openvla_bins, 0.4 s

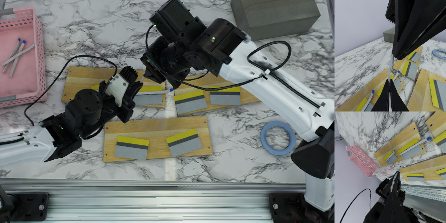R -46 -91 698, -57 16 80, 65 69 33, 0. L -74 -66 760, 66 -54 52, 70 69 -17, 4. Camera 849, 1 -30 -95

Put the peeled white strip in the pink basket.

130 127 126 128 128 128 49 128 128 127 128 128 128 0
